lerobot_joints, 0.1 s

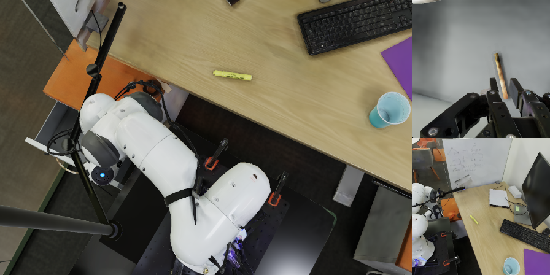R joints 75 92 10 -82 -139 156 20, 499 -24 412, 36 -22 -91, -93 -20 -32, 22. Camera -2 66 2156, 11 -19 -98, -87 -49 0
{"j1.pos": 75.5, "j2.pos": 91.7, "j3.pos": 9.5, "j4.pos": -82.3, "j5.pos": -138.6, "j6.pos": 156.3, "j7.pos": 20.0, "grip.pos": 25}

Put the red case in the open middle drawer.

{"j1.pos": 76.3, "j2.pos": 83.8, "j3.pos": 3.3, "j4.pos": -89.1, "j5.pos": -132.8, "j6.pos": 169.1, "j7.pos": 11.6, "grip.pos": 25}
